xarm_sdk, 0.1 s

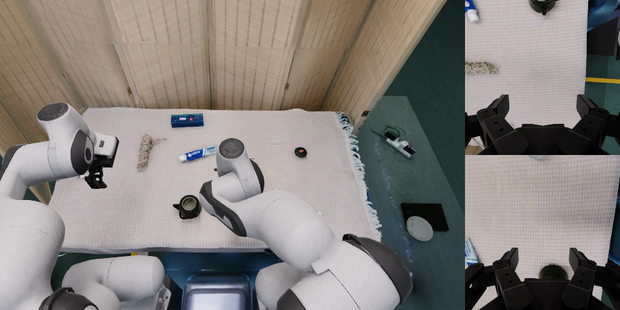R 348 -54 215, 15 0 -99, -99 -2 -15, 65. L 329 362 329, 4 -2 -100, -100 1 -4, 85. Camera -123 -46 1156, 54 -1 -84, 1 -100 2
right.set_servo_cartesian([347.6, -54.1, 215.0, -171.4, -0.4, -89.0])
right.set_gripper_position(653)
left.set_servo_cartesian([329.1, 361.9, 328.6, -177.5, -1.0, -90.6])
left.set_gripper_position(850)

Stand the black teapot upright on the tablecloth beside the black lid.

right.set_servo_cartesian([351.8, -4.6, 185.7, -171.4, 0.3, -89.6])
right.set_gripper_position(583)
left.set_servo_cartesian([331.9, 370.6, 325.6, -178.1, 0.0, -91.3])
